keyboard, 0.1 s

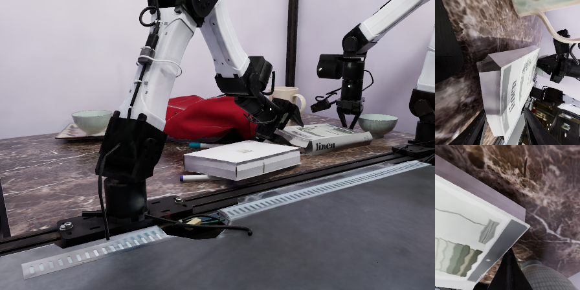R 382 242 1110, 0 100 2, 46 -2 89, 0. L 195 224 978, 71 58 40, 52 -81 27, 58. Camera 269, 0 25 97, 100 1 0

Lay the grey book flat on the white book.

-
